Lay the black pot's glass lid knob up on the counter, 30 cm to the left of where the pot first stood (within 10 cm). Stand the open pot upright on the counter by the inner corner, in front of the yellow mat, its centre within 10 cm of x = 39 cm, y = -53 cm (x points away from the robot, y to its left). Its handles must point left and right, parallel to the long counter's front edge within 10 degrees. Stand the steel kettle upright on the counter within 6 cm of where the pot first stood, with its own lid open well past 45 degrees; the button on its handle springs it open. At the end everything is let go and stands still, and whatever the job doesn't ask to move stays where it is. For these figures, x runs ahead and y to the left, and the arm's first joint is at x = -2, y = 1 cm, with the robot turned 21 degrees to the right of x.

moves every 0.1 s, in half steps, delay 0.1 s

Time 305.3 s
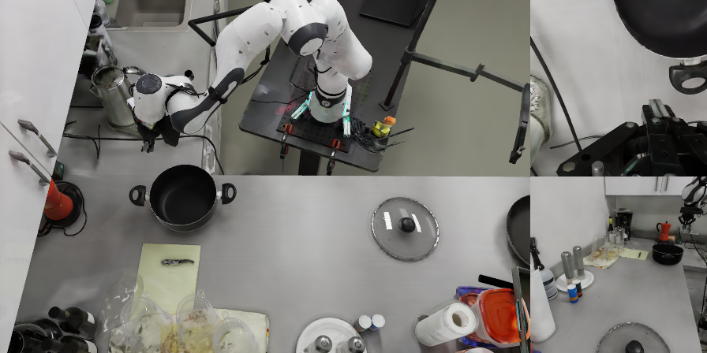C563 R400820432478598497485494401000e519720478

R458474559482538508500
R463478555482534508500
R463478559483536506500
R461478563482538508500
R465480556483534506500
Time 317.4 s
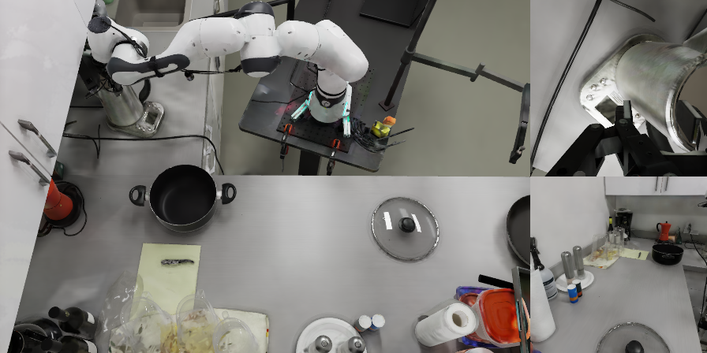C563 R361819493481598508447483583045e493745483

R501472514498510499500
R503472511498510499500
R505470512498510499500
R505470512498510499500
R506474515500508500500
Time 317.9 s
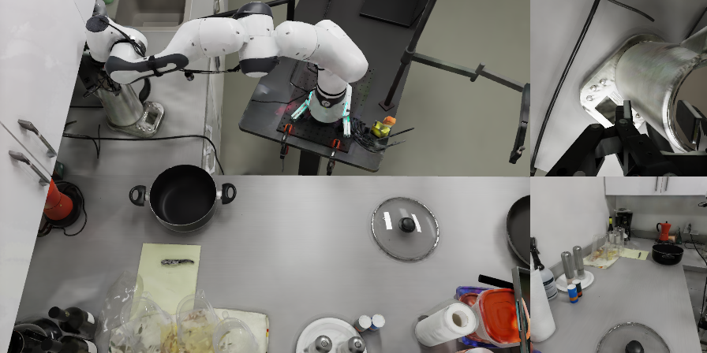C563 R360818493482598507448484584045e492746484

R507480513
R507486508
R509490505
R508494502
R506498501
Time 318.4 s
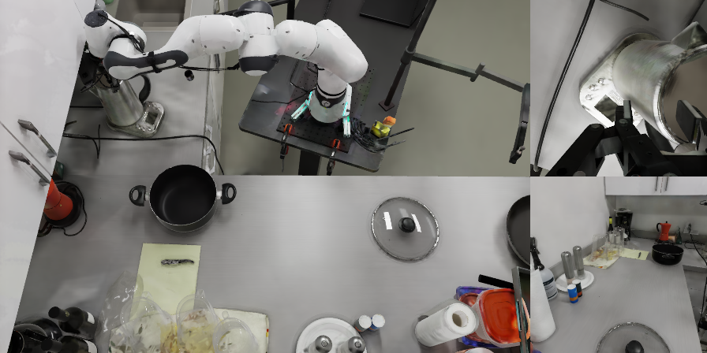C563 R360816495482598507451485586045e492746485

R506502501
R506504501
R504504500
R505504498
R504502500
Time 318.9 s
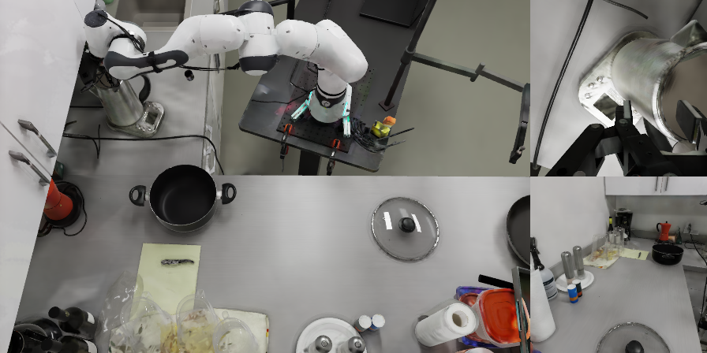C563 R361816495482598508450484585045e492745485

hold
hold
hold
R497498501
R496500500
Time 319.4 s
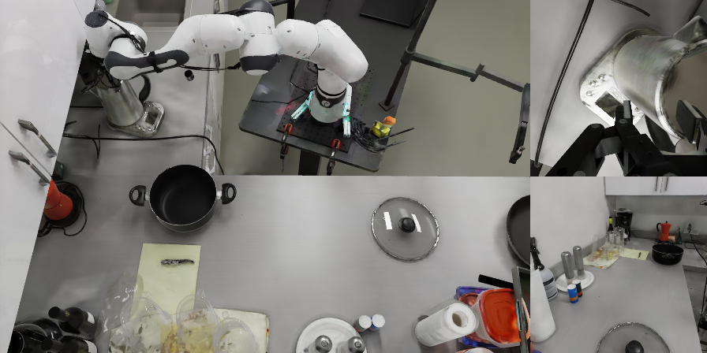C563 R361816495483598508450484585045e493745485

R496500500
R496500500
R492520502
R488540505
R486562508
R483578506
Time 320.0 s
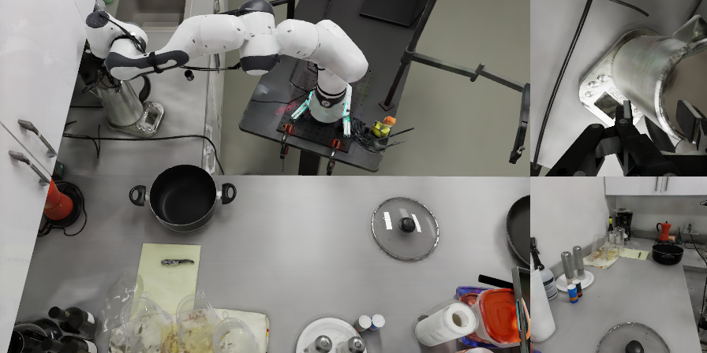C563 R361817496482598508451484586045e493745484

R482564504
R480556503
R478546502
R481532501
R482522499495498502500
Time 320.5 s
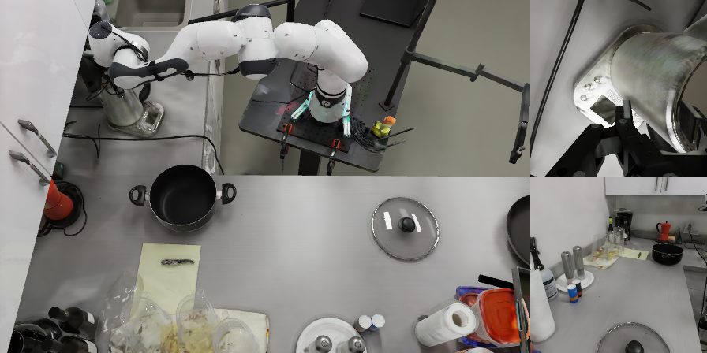C563 R361827497483598510451482585045e491748484

R483516498495498502460
R484512496495498502460
R483512493495498502460
R483512493495498502468
R486512492495498502478
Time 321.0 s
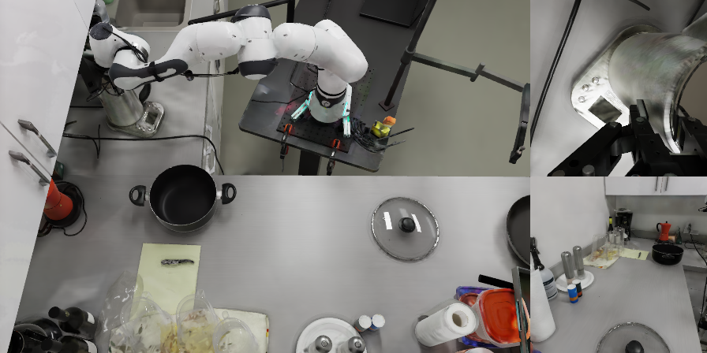C563 R360828497482598510451482586019e491749484

R489512491496498500484
R493512496498498499485
R495512497500498500485
R497512496
R498512499
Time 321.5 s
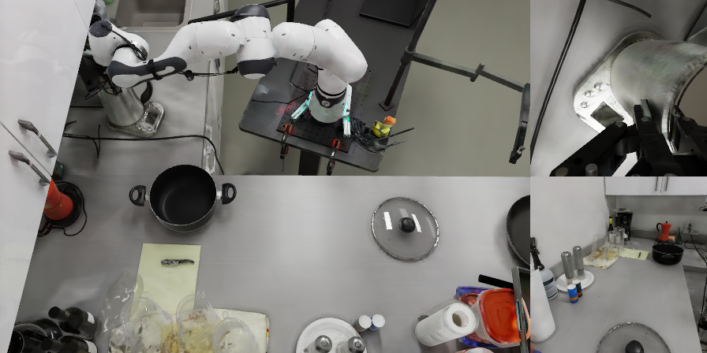C563 R359828497481598507451484586015e490749485

R500512500
R500512500
R500512500
R500512500
R504496497
R508480498
R512464495
R516448493
R515450494
R514450496
R513450501
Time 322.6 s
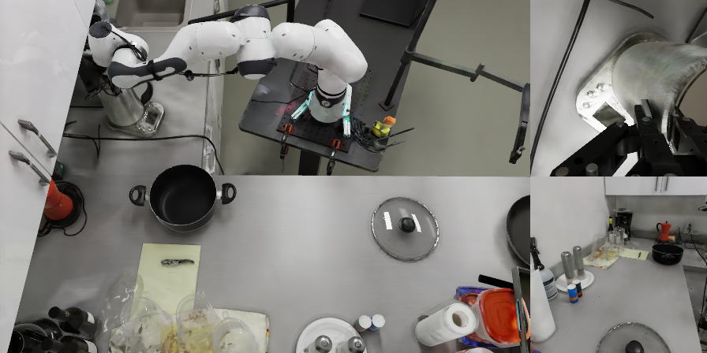C563 R359827495482598507451485586013e490749485

R512450502
R511450504
R511450504
R510454508
R507462508
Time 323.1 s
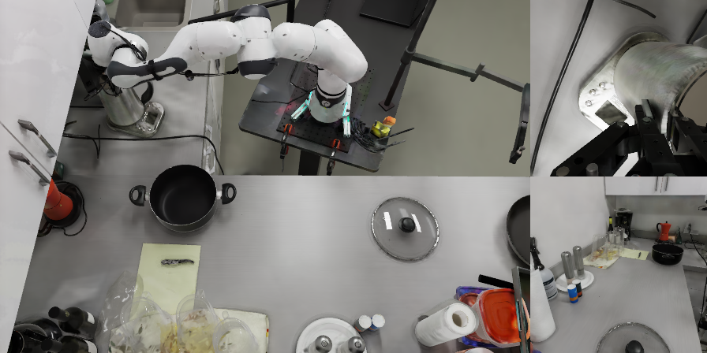C563 R360825494482598507450485586013e491749484

R507476508
R507494508
R506506506
R501510503
R498508499
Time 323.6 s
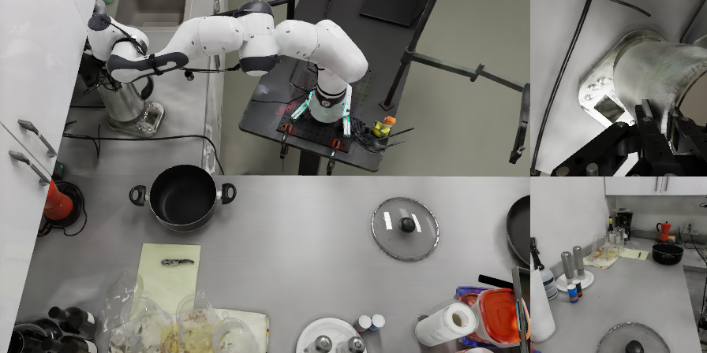C563 R361821496482598507451485586013e492745485

R494502499
R489498499
R489498499
R490498501
R490498501
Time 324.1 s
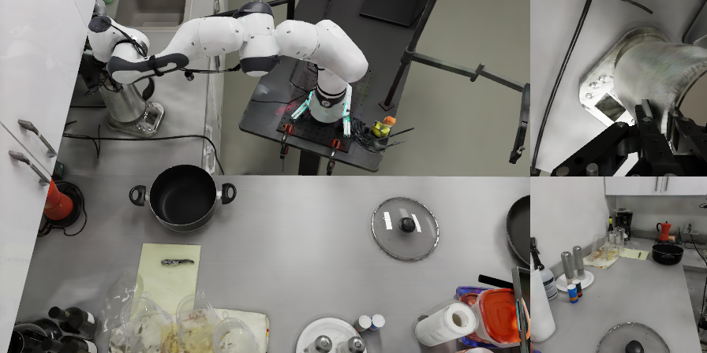C563 R362821496482598508451484586013e493745484

R493500501
R496500500
R496500500
R496502500
R496502500
R496502500
R496502500
R496502500
R496502500
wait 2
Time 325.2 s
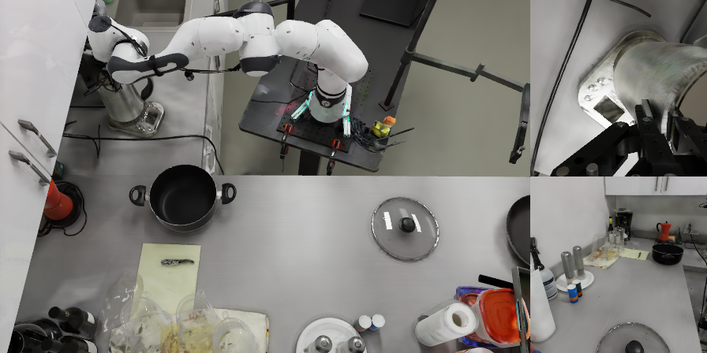C563 R361821495481598508451484586013e492746484

hold
hold
hold
hold
hold
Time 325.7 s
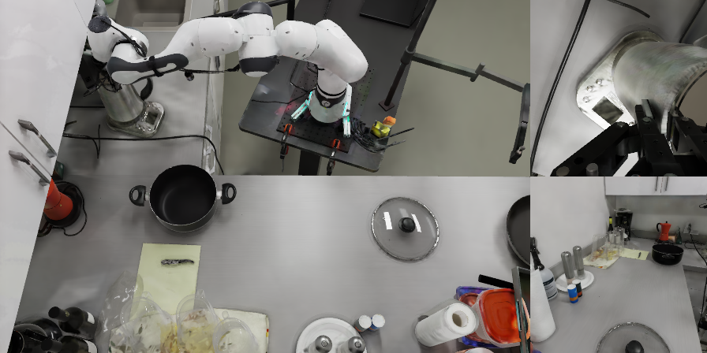C563 R360821496481598508451484585013e492746484

hold
R511494483497492496490
R520490468496486495490
R534484443495474493490
R546476425494464490490
R553470424494464490490
R561466419492462489490
R568466419491458488490
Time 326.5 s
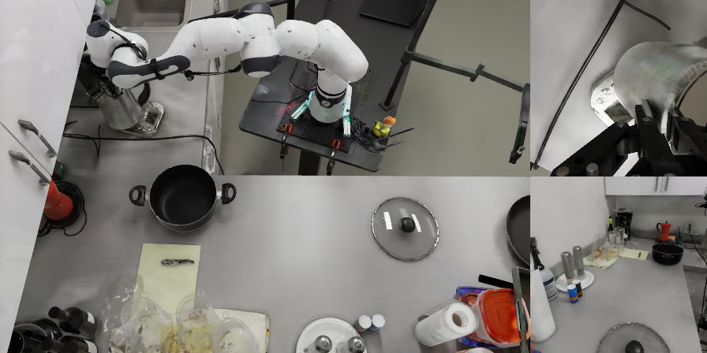C563 R362820485482598504439486578013e493745483

R570472427491462488490
R576474425491460488490
R579474423492458486490
R576476428492460486490
R580472425490460485490
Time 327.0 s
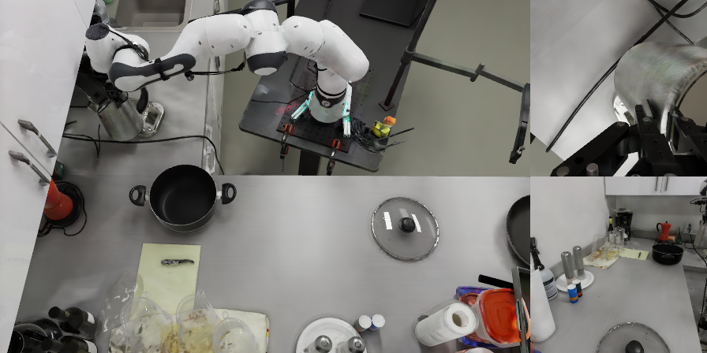C563 R368815472486599498423490562012e497740481

R585470424489460487490
R588470427491462488490
R596466430492462489490
R604464432492462489490
R609462435491462488490
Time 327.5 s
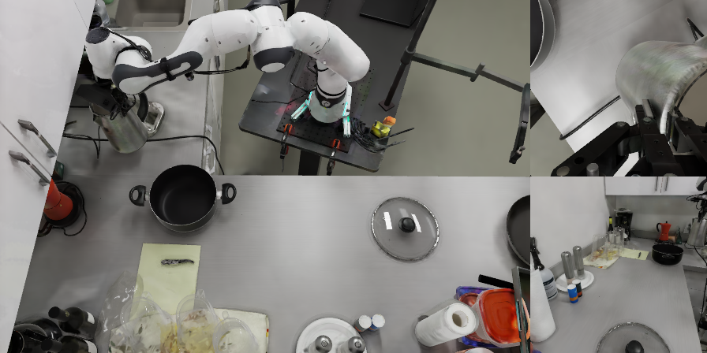C563 R378809457492599493410496543012e502734479

R594470449492470489490
R599468457491472491490
R605468462493472492490
R615464461493470492490
R603470466493476492490
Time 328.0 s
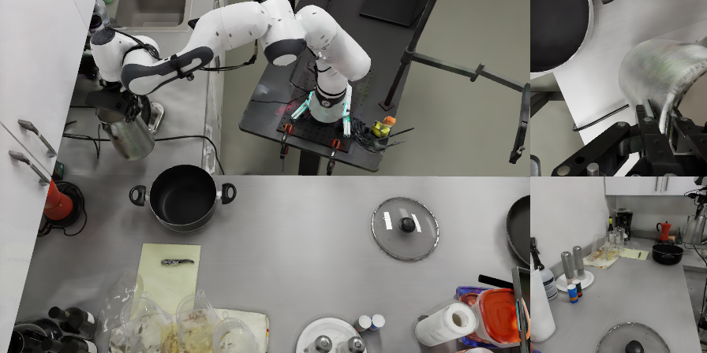C563 R388803450496600491405498530011e509728479

R610466467493478492490
R617466471493478492490
R626462471493476492490
R611470477492480493490
R614468476492480493490
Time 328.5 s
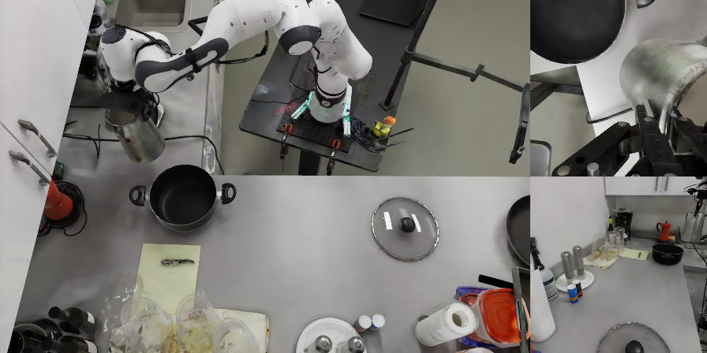C563 R400797445498600491402500520011e518719481

R618468476492478493490
R625466476494476494490
R609472476493480496490
R615474474493480496490
R620476473493480496490
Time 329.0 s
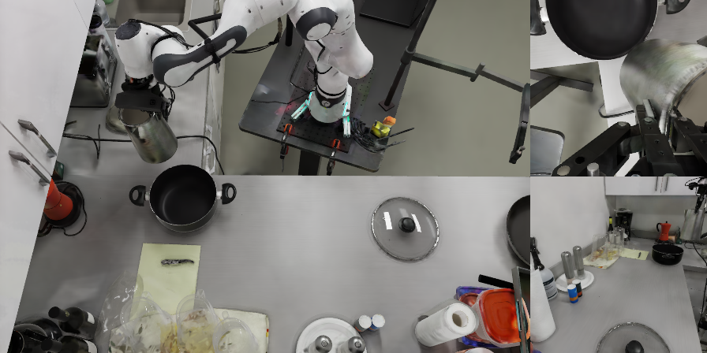C563 R414790442500600491401501511011e527712486

R626476471493478496490
R609482473493482496490
R612484471493482496490
R617486471493482496490
R628488468493480496490
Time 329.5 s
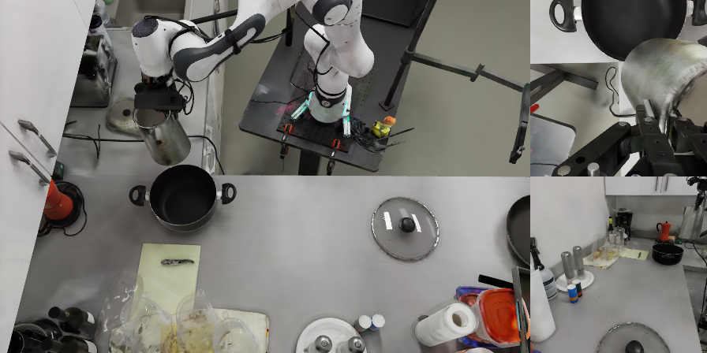C563 R427785438501600491400501501010e536706493

R609492471493484496490
R615494470493484496490
R618498469495484497490
R626500467495482497490
R609502469495486497490
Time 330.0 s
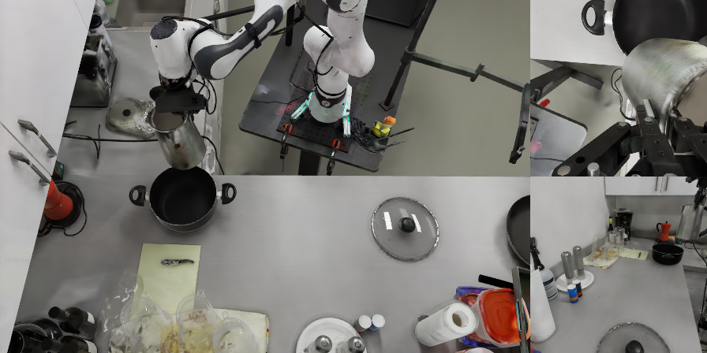C563 R442782434503600491400502491010e544703500

R611504468494486499490
R613508469494484499490
R621512466494482499490
R605512471494486499490
R608516470494486499490
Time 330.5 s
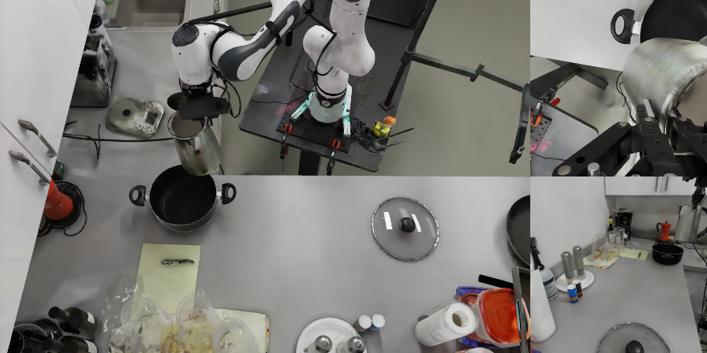C563 R457782429504600491402503482010e550702506

R610520470494484499490
R619524467494482499490
R604522473494486499490
R607524472494486499490
R609526473496484500490
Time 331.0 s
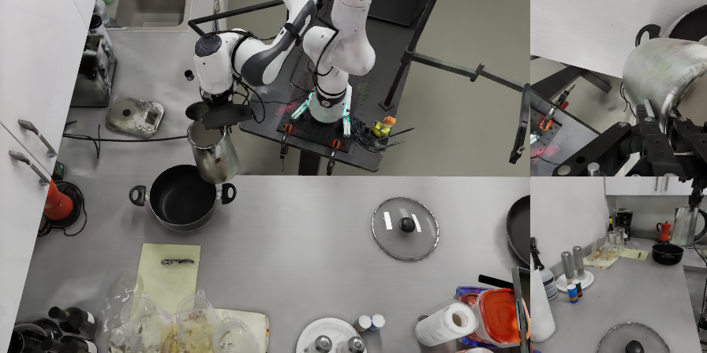C563 R471785424505599491404503474010e554701511

R615530470496482500490
R600526475496486498490
R603528475495486497490
R605528476495486497490
R613530473494484499490
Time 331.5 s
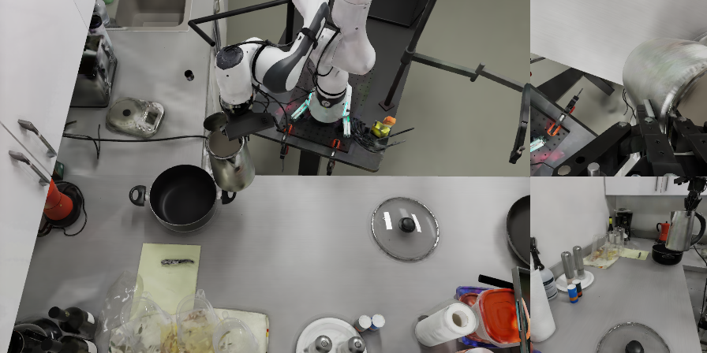C563 R484789419506600492406503465010e558701514

R599526477494486499490
R604526477495486497490
R608526478493486496490
R616530475493484496490
R603524479493488496490
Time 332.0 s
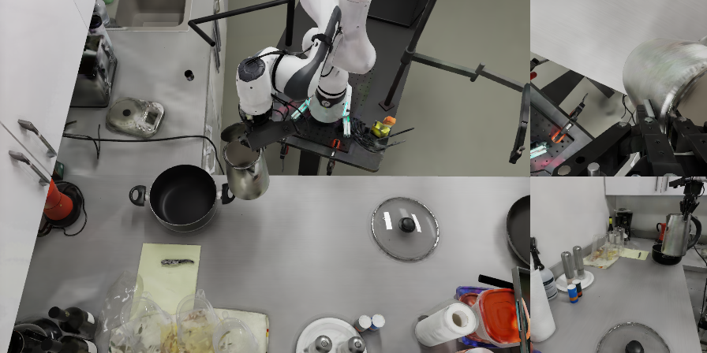C563 R497793415506600493410502457010e560701516

R607526479494488494490
R610526479492488493490
R619530474493486492490
R602524481493488492490
R606526481495488493490
